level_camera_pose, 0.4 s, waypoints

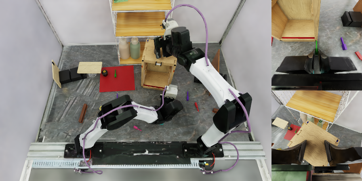R 113 666 625, -35 45 82, 92 0 40, 70. L 162 924 488, 18 31 93, 98 -1 -19, 10. Camera 955, -2 87 50, 100 3 0
R528667406465545582592500540070 L540731372518531593598499481010

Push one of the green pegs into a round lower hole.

R528669406465549580591500540070 L540733373519532593598501480000
